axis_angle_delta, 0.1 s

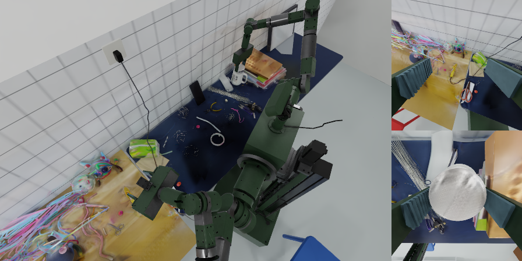R 372 -581 153, 0 0 -100, -27 -96 0, 70. L 338 482 445, 77 1 -64, 4 -100 3, 86. Camera 51 574 1162, 27 -45 -85, -86 -51 0

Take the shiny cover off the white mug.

right position: -2.6 3.1 3.3; rotation: 0.19 -0.75 0.64 0.2; gripper: 3.0
